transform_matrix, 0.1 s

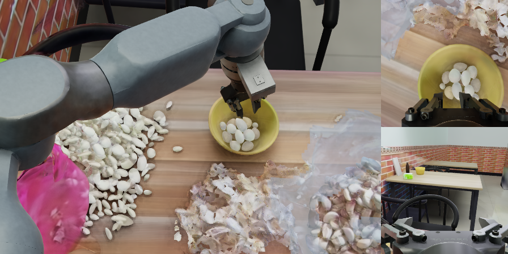R 423 -323 310, 93 28 -24, 29 -96 2, 103. L 604 -4 87, 6 -15 -99, -46 87 -16, 27. Camera 105 50 945, 46 6 -88, 13 -99 0
right matrix: 0.226 0.293 0.929 0.423 0.090 -0.956 0.280 -0.323 0.970 0.020 -0.243 0.310; gripper: 0.103
left matrix: -0.884 -0.465 0.055 0.604 -0.468 0.872 -0.147 -0.004 0.020 -0.156 -0.988 0.087; gripper: 0.027

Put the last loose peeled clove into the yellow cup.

left matrix: -0.736 -0.676 0.048 0.592 -0.675 0.725 -0.137 0.023 0.058 -0.134 -0.989 0.105
